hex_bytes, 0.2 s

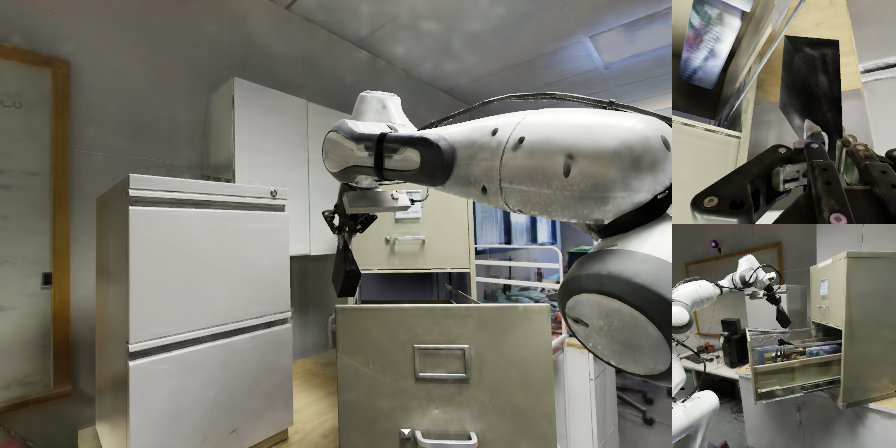R 17 27 795, -20 79 58, -94 2 -35, 13. Camera 552, 0 -3 100, 100 3 0

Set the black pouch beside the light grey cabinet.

84995E81B7C58007BEFFE
